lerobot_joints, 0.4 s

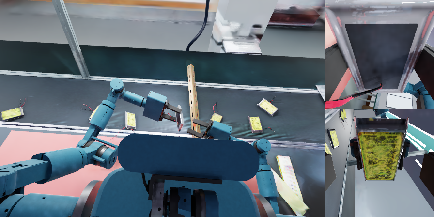R joints 115 -97 87 77 92 -70 15, 469 -90 196, 23 95 19, 3 -20 98, 72. L joints -127 -104 103 -65 -75 88 -20, 516 -12 213, -22 -96 -19, 4 -20 98, 58. Camera -63 23 953, 64 3 -77, 7 -100 2
{"right_j1.pos": 115.4, "right_j2.pos": -97.2, "right_j3.pos": 86.9, "right_j4.pos": 77.4, "right_j5.pos": 91.5, "right_j6.pos": -69.8, "right_j7.pos": 14.9, "right_grip.pos": 100, "left_j1.pos": -127.2, "left_j2.pos": -104.1, "left_j3.pos": 102.9, "left_j4.pos": -65.2, "left_j5.pos": -75.0, "left_j6.pos": 88.0, "left_j7.pos": -20.2, "left_grip.pos": 81}

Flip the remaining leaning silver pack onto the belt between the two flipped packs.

{"right_j1.pos": 116.1, "right_j2.pos": -99.9, "right_j3.pos": 81.3, "right_j4.pos": 77.2, "right_j5.pos": 90.1, "right_j6.pos": -63.1, "right_j7.pos": 16.0, "right_grip.pos": 100, "left_j1.pos": -127.2, "left_j2.pos": -104.1, "left_j3.pos": 102.9, "left_j4.pos": -65.2, "left_j5.pos": -75.0, "left_j6.pos": 88.0, "left_j7.pos": -20.2, "left_grip.pos": 66}
